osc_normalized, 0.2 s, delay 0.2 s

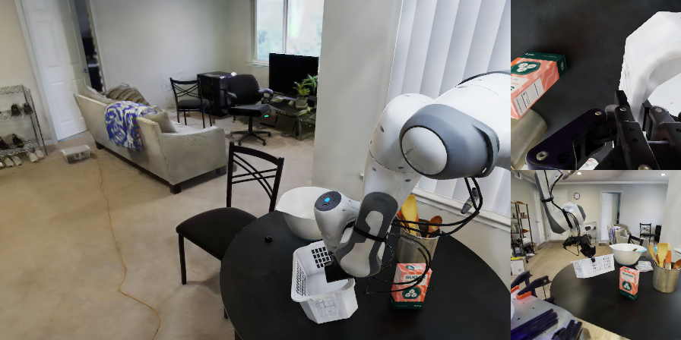R 568 34 182, 13 -39 -91, 35 88 -33, 13. Camera -114 534 904, 87 -25 -41, -28 -96 -1

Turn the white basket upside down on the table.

[0.008, 0.000, 0.117, -0.092, 0.093, 0.181, 1.00]
